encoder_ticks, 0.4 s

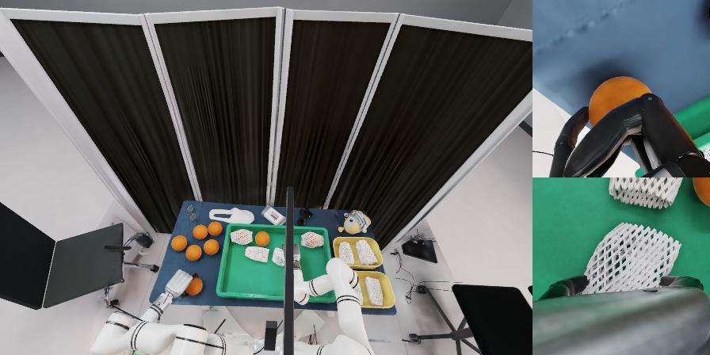R joints 75 -100 8 -92 1 76 -49, 443 -61 31, 2 34 -94, 99 12 6, 72, tips -15 84 133, -23 144 140, -26 81 85, -45 81 83, -54 83 61. L joints -8 -76 7 -65 105 80 -1, 267 383 46, 10 -42 -90, 88 -39 28, 74, tips 15 80 132, 28 142 140, 27 81 82, 47 80 82, 56 81 61. Camera -63 30 1229, 67 3 -75, 7 -100 2
2906,909,2139,1006,2063,2917,1492,72,-15,84,133,-23,144,140,-26,81,85,-45,81,83,-54,83,61,1961,1186,2123,1311,3246,2960,2031,74,15,80,132,28,142,140,27,81,82,47,80,82,56,81,61

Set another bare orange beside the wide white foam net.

2906,915,2139,1003,2064,2907,1491,92,-16,77,137,-22,148,140,-26,81,85,-45,81,83,-54,83,61,1957,1221,2122,1270,3246,2957,2037,50,15,80,132,28,142,140,27,81,82,47,80,82,56,81,61
